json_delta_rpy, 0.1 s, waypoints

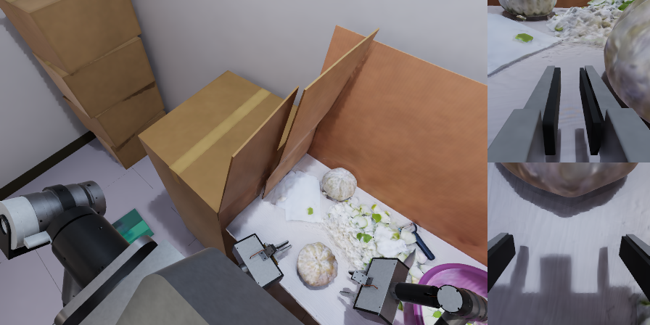R 370 -171 55, -2 41 -91, 100 9 1, 60. L 346 35 52, 91 -33 -25, -32 -94 9, 10. Camera 72 -11 882, 44 36 -83, 64 -77 0

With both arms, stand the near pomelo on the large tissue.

{"right": {"position": {"x": 2.8, "y": 0.8, "z": 1.2}, "rotation": {"roll": 0.1, "pitch": -0.1, "yaw": -0.1}, "grip": 0.73}, "left": {"position": {"x": 0.6, "y": 2.1, "z": 0.2}, "rotation": {"roll": 0.3, "pitch": 0.3, "yaw": 0.2}, "grip": 0.10}}
